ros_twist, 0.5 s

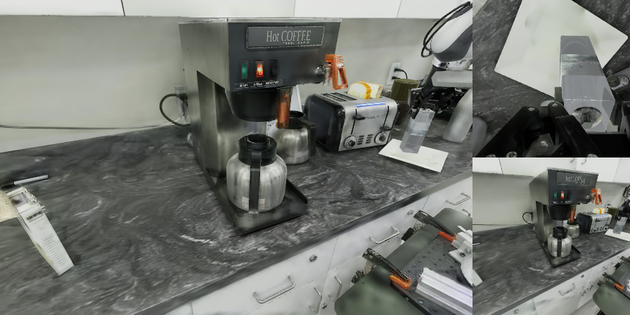R 351 -283 166, 15 -18 -97, 74 67 0, 47. Camera 43 632 424, 75 -45 -48, -52 -86 -2

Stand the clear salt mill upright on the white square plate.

twist: {linear: {x: -0.005, y: -0.026, z: -0.007}, angular: {x: 0.00, y: -0.01, z: -0.01}}
gripper: {position: 0.007}
